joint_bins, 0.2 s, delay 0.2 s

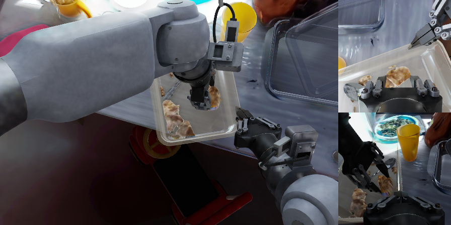R joints 1 37 -52 106 99 -27 26, 570 -88 81, 60 40 -70, 42 -90 -16, 2. L joints 139 82 -74 -61 -75 27 42, 592 -25 50, 3 -27 -96, -99 -11 0, 52. Camera 359 -2 811, 22 7 -97, 28 -96 0

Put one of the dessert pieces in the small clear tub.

128 128 128 128 128 128 128 0 123 120 129 127 128 130 132 137
